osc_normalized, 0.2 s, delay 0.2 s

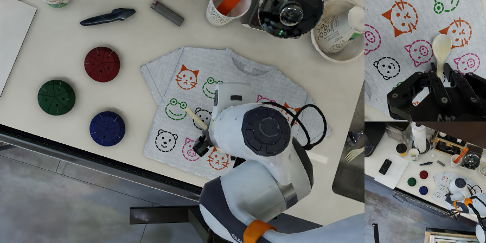R 427 110 191, -1 -1 -100, -70 72 0, 25. Camera 439 300 1010, 1 -15 -99, 1 -99 15

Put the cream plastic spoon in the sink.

[0.001, -0.002, 0.002, 0.000, 0.000, 0.000, 0.44]
